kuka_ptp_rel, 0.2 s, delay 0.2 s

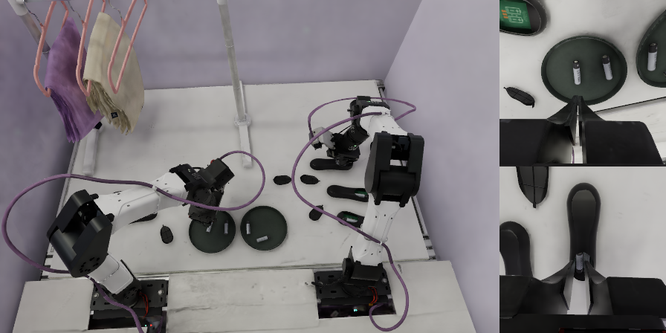R joints -9 118 86 -61 -19 -97, 381 -339 39, 2 32 -95, 100 -3 1, 14. L joints -49 93 62 -50 -4 -30, 181 90 65, 15 -7 -99, -33 -94 2, 3. Camera -166 -26 967, 50 -1 -86, -5 -100 -1

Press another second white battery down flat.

R: PTP_REL {A1 -0.06, A2 -0.03, A3 -0.06, A4 0.50, A5 0.03, A6 -0.07}
R: GRIP(13.6)
L: PTP_REL {A1 0.08, A2 0.01, A3 0.03, A4 -0.03, A5 0.00, A6 0.25}
L: GRIP(3.2)
